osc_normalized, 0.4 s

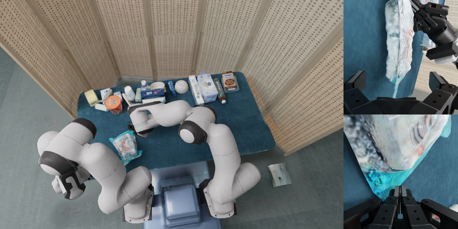R 430 315 32, 12 70 -71, 12 70 71, 2. L 209 401 81, 52 -79 -33, 31 -19 93, 85. Camera -96 45 1225, 47 -2 -88, -5 -100 0

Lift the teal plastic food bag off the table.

[0.002, 0.004, -0.006, 0.000, 0.000, 0.000, 0.99, 0.000, -0.003, -0.001, 0.000, 0.000, 0.000, -1.00]
